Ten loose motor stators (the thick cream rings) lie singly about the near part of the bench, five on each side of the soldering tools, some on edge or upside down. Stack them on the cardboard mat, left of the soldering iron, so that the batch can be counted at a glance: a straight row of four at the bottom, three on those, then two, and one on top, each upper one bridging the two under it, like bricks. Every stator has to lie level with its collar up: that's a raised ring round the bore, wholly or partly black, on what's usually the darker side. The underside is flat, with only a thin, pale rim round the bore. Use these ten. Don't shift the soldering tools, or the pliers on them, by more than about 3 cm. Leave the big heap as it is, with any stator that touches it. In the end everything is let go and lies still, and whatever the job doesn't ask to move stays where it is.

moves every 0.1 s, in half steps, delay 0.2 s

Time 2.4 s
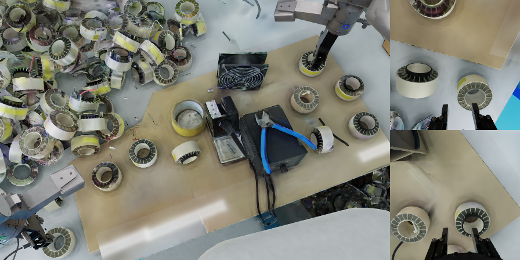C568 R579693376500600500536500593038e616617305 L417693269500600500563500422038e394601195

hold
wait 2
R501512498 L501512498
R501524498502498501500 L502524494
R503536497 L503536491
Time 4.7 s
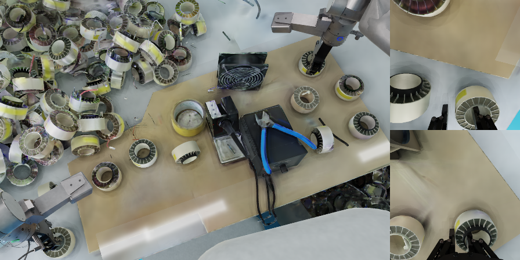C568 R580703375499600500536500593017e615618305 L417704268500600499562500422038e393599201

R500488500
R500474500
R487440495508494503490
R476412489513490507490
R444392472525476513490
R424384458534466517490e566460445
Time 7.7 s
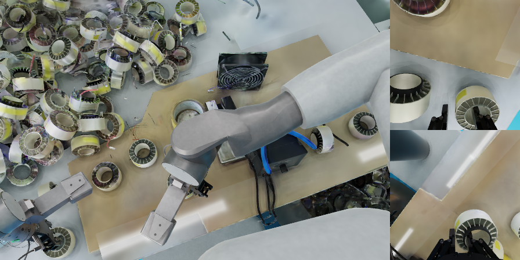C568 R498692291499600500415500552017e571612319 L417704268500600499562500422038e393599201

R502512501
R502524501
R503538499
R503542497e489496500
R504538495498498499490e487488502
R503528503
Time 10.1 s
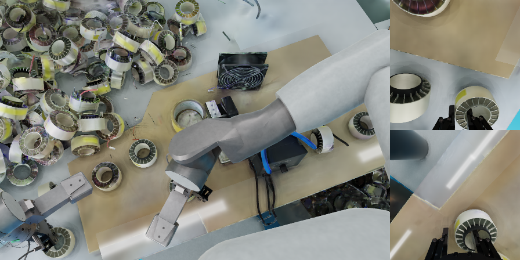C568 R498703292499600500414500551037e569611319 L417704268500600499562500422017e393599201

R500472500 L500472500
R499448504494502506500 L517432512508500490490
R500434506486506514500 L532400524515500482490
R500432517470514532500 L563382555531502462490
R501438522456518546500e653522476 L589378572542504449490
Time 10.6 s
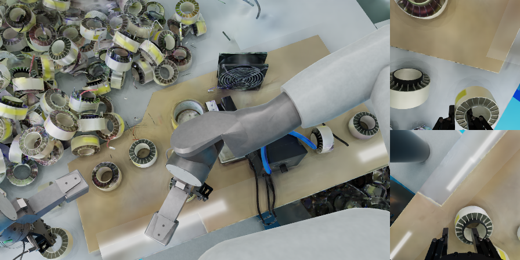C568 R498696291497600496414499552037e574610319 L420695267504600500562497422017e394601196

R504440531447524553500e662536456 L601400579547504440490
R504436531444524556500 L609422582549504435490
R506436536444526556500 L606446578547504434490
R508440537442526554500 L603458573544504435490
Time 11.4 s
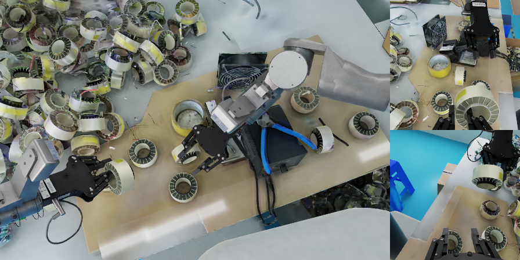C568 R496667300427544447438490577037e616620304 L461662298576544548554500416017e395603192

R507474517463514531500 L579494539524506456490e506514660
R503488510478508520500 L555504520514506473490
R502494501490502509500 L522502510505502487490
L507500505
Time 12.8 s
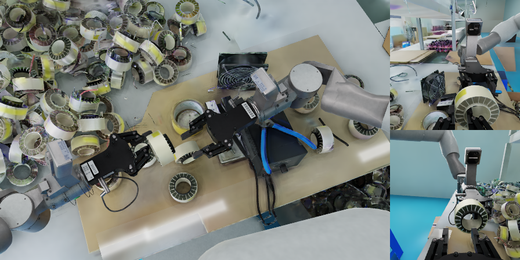C568 R496658304413501450450499587037e618630298 L480658309586500550550499414017e394601227

R466500475
R473500480
R481500487
R487500489
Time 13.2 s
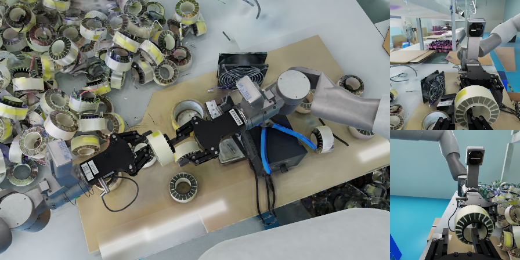C568 R489658300413500450450499587037e615632300 L480657309586500550550500414017e394600227

R493500495
R497500497
hold
hold
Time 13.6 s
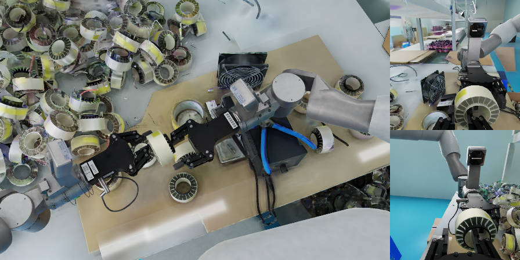C568 R487658299413500450450499587037e614633300 L480657309586500550550500414017e394600227

R498500499498500499463
R498500499498500499463
R499500497500500500475
R501500498500500500484
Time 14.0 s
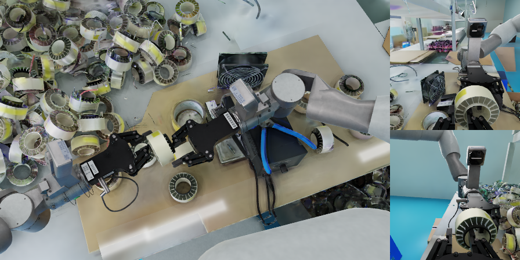C568 R487658299413500450450500587021e614633300 L480657309586500550550500414017e394600226

R501500498500500500484
R501500498500500500484
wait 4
L500500500500500500521
L500500500500500500521
L500502500500500500518
R499498504
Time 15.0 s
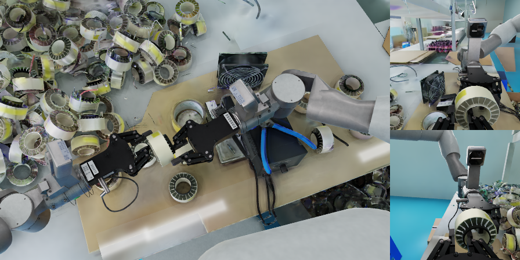C568 R487658299413500450450500587017e614633300 L480657309586500550550500414026e394600226

R499498504
R499498504
hold
R512498508 L489502494
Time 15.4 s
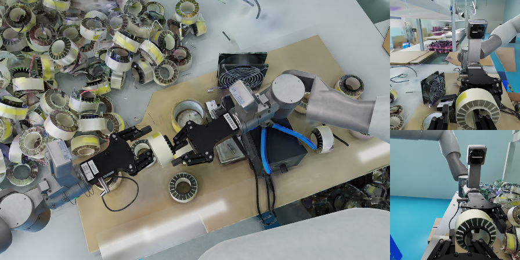C568 R487658299413500450450500587017e614633300 L480657309586500550550500414036e394600226

R524498515 L479502488
R546510525509498493490 L453502477497502509500
R561520530516496485490 L434504466496504518500
R554536521533490467490 L430504471492508535500
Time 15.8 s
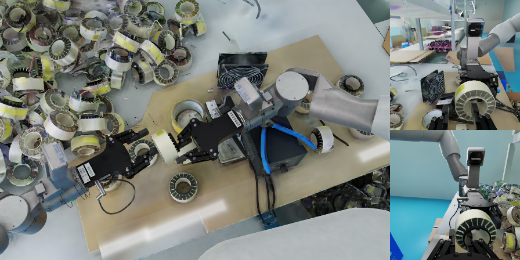C568 R490658300414501449449500586017e615631300 L477658307587502549549499413036e393600223

R542548507546486455490 L437510475484514550500
R533546491554482449490 L440500485483518560500
R532552488556480444490e497470514 L439502487482520568500
R530552487558478444490e481478523 L441500487481522570500
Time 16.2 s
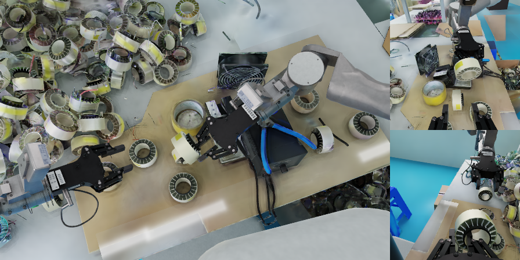C568 R501667302424536447441493580017e619624300 L464662300586532539541502409036e392595209

R524548485557478448490 L443502486479522569500
R528552482558476446490 L448504486481522563500
R528552480556476444490 L454502486484520558500e511452540
R524548481553478447490 L470502489487514542500e507476528
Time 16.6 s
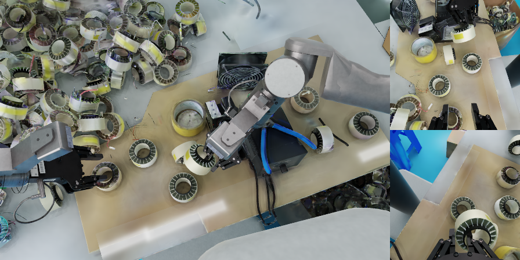C568 R508680301456582463427491567017e614619305 L452665296564575519525503403036e394586208

R522546480549478452490 L487498495494510523500
R515532486534484465490 L496502494497506509500
R508520488521488478490e427450527
R502510501512494491490e460460516
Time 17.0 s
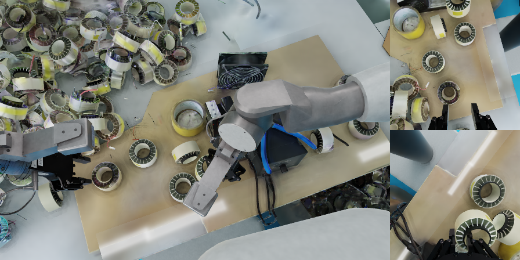C568 R514690298493599493416498555017e598613315 L446666294544590508515501401036e395580213

R502502507505498498490 Le496510499
R500498506 Le496510499
R501500504
R501500504
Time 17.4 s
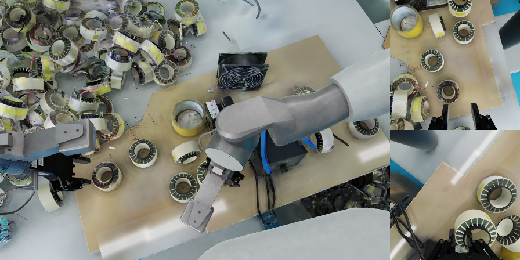C568 R514692296500600499414501552017e590608318 L445665294543590507515501401036e395581214

R501500504
hold
hold
hold
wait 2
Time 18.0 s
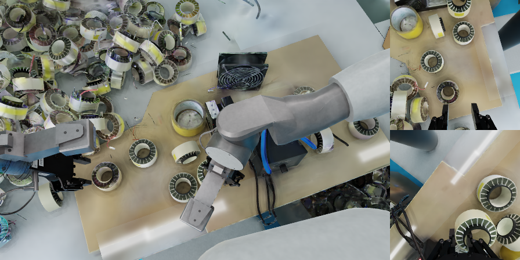C568 R514692297500600499415500552017e590608318 L446665294543590507515501401036e395581213

R502512501503500499490
R501524503
R503536497
R503542497e488496504
R502538494e486490503
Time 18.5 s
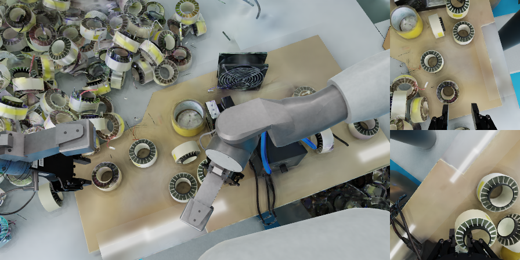C568 R515695298500600501415500552017e589609318 L446666294543590507515501401036e395581213

R502528501
R501518498
R501514496
R499508496
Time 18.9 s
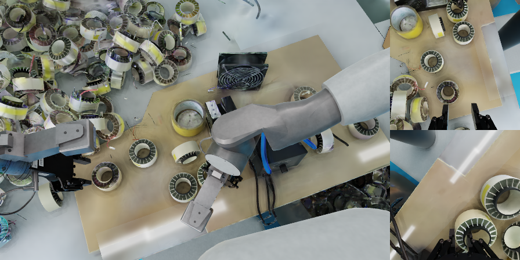C568 R515701298500600500415500552017e587609319 L446666294543590507515501401036e395581213

R499504496
R499502496
Re495492502
Re495492502
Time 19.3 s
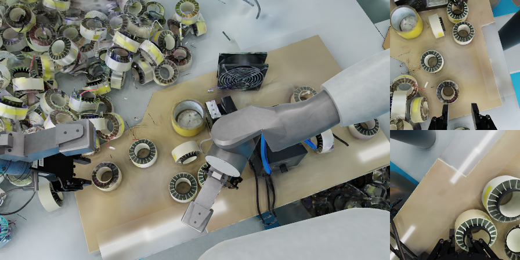C568 R515703298500600500415500552017e587609319 L446666294543590507515501401036e395581213

hold
hold
hold
hold
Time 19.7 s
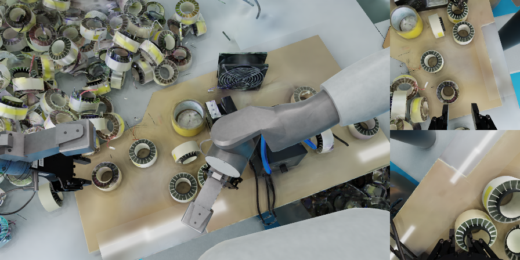C568 R515703298500600500415500552017e587609319 L446666294543590507515501401036e395581213

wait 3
L497500501e501500498
L490502499499496502500e500500494
L475502498501494504500e501498485
L464502493501490504500e500498477
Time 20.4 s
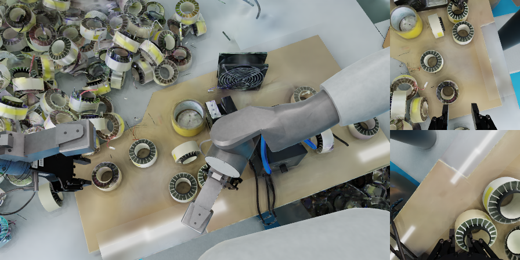C568 R515703297500600500415500552017e587609319 L445666293543590507515500401036e395581213

L457502491501488504500e500500470
L449502488500486506500e500504466
L445504487500484506500e501506462
L444504484501482504500e500510458
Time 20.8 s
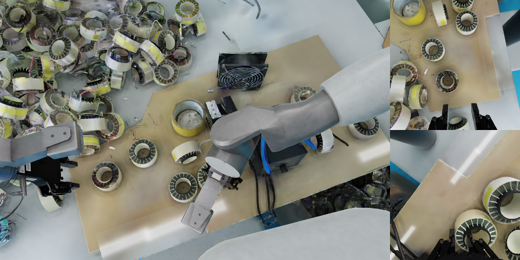C568 R515703297500600500415500552017e587609319 L438667292539592509522501402036e395581208

L444508480501482503500e502514454
L447510477501482503500e502520452
L454514475500480500500e502526454
L464516476499482497500e500534458
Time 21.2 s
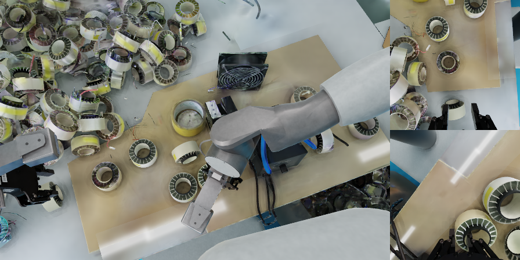C568 R515703297500600500415500552017e587609319 L427668288535593514533502406036e395584200

L473520480499484497500e501542462
L484524486499486496500e501546467
L498528489501488492500e501550473
L511532493501492492500e500554481
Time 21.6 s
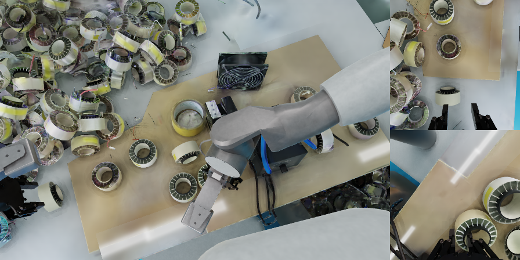C568 R515703297500600500415500552017e587609319 L420673283533593517544500410036e395591192

L525532501501496492500e498558493
L540530508501500490500e499560504
L548528515501504492500e496558516
L555528518498508493500e496556528
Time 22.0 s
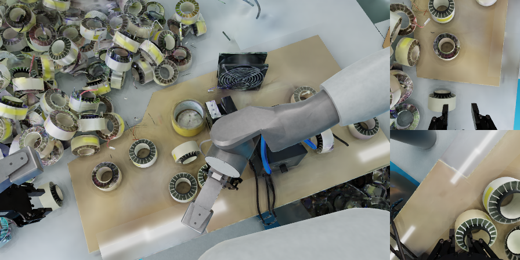C568 R515703297500600500415500552017e587609319 L422679282537591518549498413036e395602190

L564524523500514494500e495550538
L566518528501516498500e493540549
L565516527499518502500e495532556
L565512527501522504500e495524562
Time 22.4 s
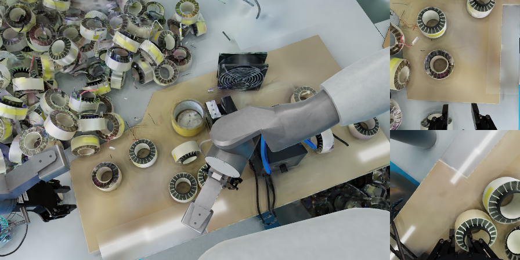C568 R515703297500600500415500552017e587609319 L433686285542590515543495410036e394612195

L559510525500524506500e496514564
L552508521500524511500e497504567
L539506521499524515500e497494567
L532504518500524519500e499486568
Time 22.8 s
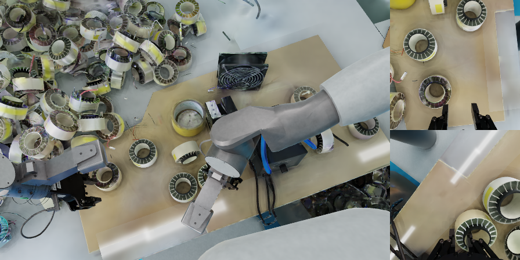C568 R515703297500600500415500552017e587609319 L445689289540591508529495405036e394617207

L519502518501522522500e500478564
L510500514501520522500e502470558
L502500513501518522500e504466553
L492500512500516523500e506464549
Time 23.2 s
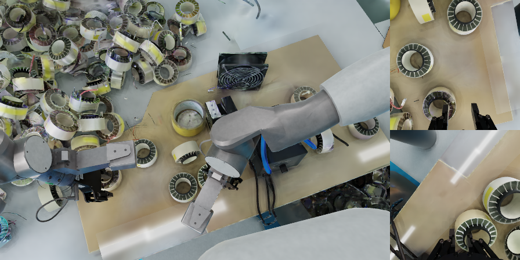C568 R515703297500600500415500552017e587609319 L451690293529596502514498401036e394614220

L486498510500516523500e506464543
L481496510501514522500e506464536
L478496509501510520500e507466528
L478494507502508518500e505470523
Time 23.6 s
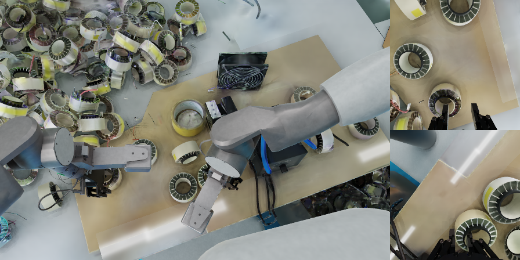C568 R515703297500600500415500552017e587609319 L449690295513599499503499400036e395608229

L481494506501506515500e505474517
L486496503500504511500e503480514
L490498503500502506500e502488507
L495498502e501494503
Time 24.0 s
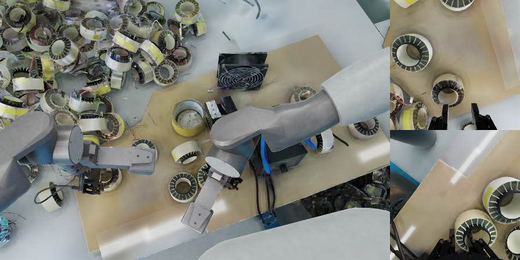C568 R515703297500600500415500552017e587609319 L446690296502600500498500400036e396602233

hold
hold
hold
hold
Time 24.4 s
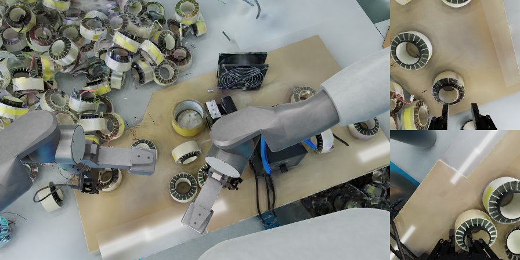C568 R515703297500600500415500552017e587609319 L445689296500600500497500400036e396601234

L498516499
L499530497
L500546494
L500552494e505504510
L500548494e504500512
L499538496501500503500
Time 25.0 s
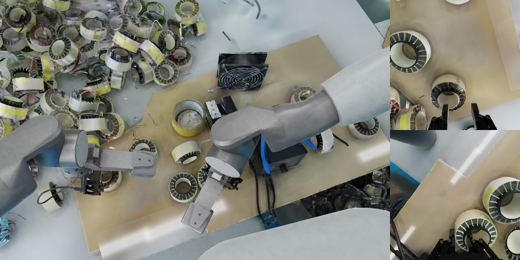C568 R515703297500600500415500552017e587609319 L445696296500600500498500400036e396603235

L501526498
L501520496
L501510498
L500504500
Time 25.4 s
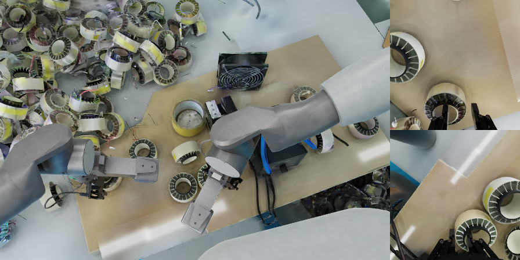C568 R515703297500600500415500552017e587609319 L445702295499600501498501400036e397604237

hold
hold
R500500500502500501521 L500502500501500498464
R500500500502500501521 L500502500501500498464
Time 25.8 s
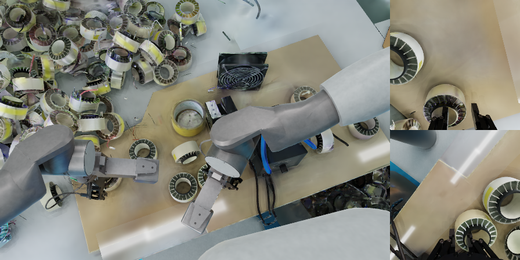C568 R515703297500600500415500552017e587609319 L445703295499600501498501400036e397604237

R501500498500498500518 L500502500500500500476
R502500501500500500505 L500500500500500500484
L500500500500500500484
L500500500500500500484
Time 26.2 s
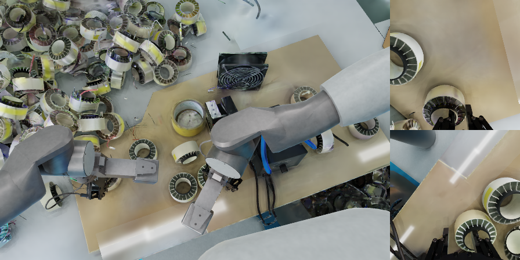C568 R515703297500600500414500552036e587609319 L445703295500600501498501400017e397604237

hold
R500486500
R500470500
R489452513495508507500
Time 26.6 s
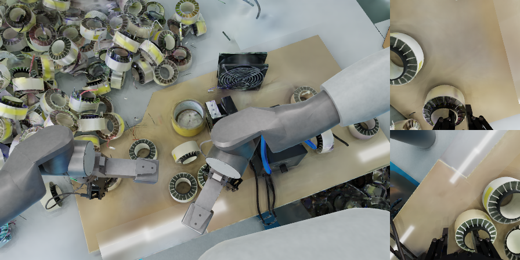C568 R515703297500600501414500552037e587608319 L445703295500600501498501400017e397604237

R482442526492518512500
R465448556481538523500 L500486500
R450458574473554533500 L500472500
R449466588470562536500 L518454496e501468503
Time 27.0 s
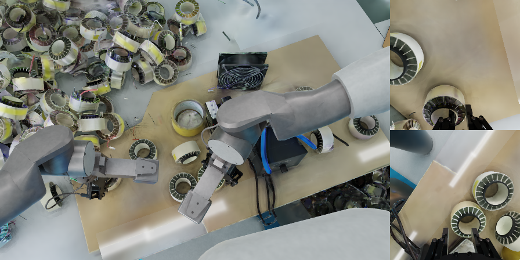C568 R512693300494600495420498559037e592607318 L445703295500600500498500400017e397604237

R451470582468560535500 L535444491e504462508
R464480564479546524500 L570460476
R479490539486528514500 L599478461
R491496514493512508500 L619488451499506497490
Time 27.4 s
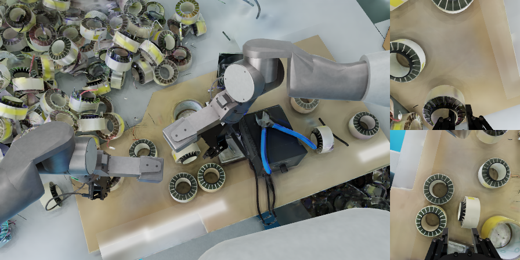C568 R502686315466593483450497586037e603613314 L449695293499600500499500400017e398600238

R497500508499504504500 L619490453499506497490
R500500500 L587492465
L559494477
L527498490e513496522
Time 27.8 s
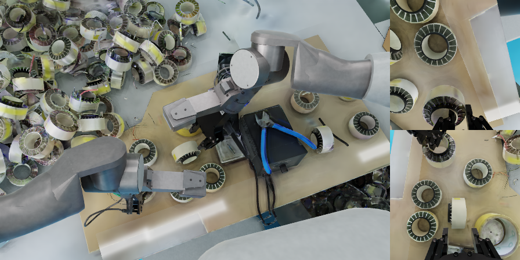C568 R501685318461590482457499590037e604615312 L470693285500600500498500400017e402602248

L512498496e507492511
hold
hold
hold
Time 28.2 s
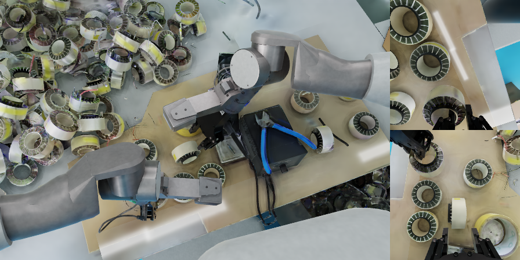C568 R501685318460590482457499590037e604615312 L475692283500600500498500400017e405603252

R494510498498502499515 L500510500
R491522495498502499515 L500522500
R488532492498502499510 L501536498499500502490
R487538489 L501540498
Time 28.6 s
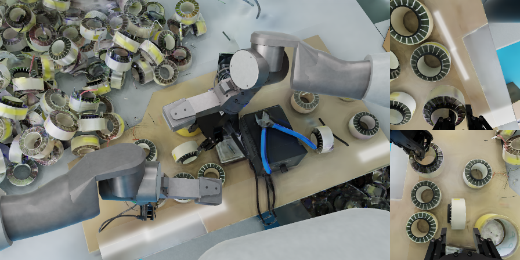C568 R500686318460590482458499591046e604616312 L475693283500600501497501400017e405604252

R487534489 L499536496
R489528490 L499532496
R492520493 L501522498e507500509
R495516496 L501516498e507492511
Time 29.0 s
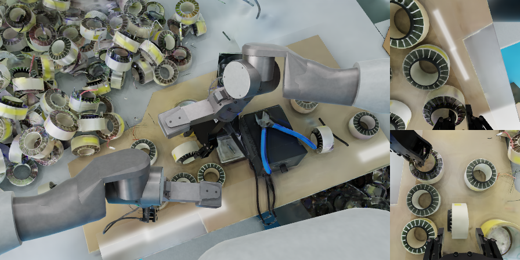C568 R498692317460590482459499591051e602619313 L475700283499600501497501400017e406607253

R496508499 L497506503
R498504499 L497502503
hold
hold
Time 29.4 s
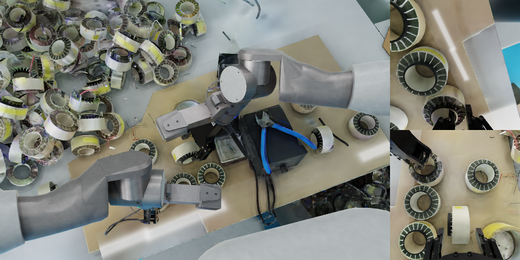C568 R497695316460590482458500591051e601620313 L475703282499600500497500400017e407607254

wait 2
R500502500500502500460 L500500500500500500521
R500500500500502500460 L500500500500500500521
R501500498500500500460 L500500500500500500518
R501500498500500500463
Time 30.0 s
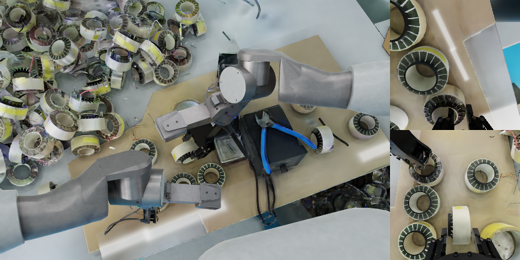C568 R497695316460590482459500591039e600621313 L475703282499600500497500400026e407607254

R501498498500500500463
R500498500500500500463
hold
R502486501 L500488500
